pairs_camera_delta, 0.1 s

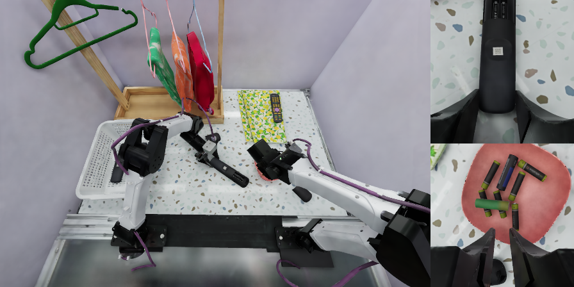R 217 100 671, 36 -3 93, 65 72 -22, 17. L -4 82 732, 74 66 14, -56 72 -41, 46. Camera 703, 0 -47 -88

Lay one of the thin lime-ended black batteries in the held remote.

R: position x=+1 y=+8 z=+6 rotation rx=+2.7 ry=+3.1 rz=-2.8 grip=-1 | L: position x=+0 y=+0 z=+0 rotation rx=+0.1 ry=+0.1 rz=+0.0 grip=-46
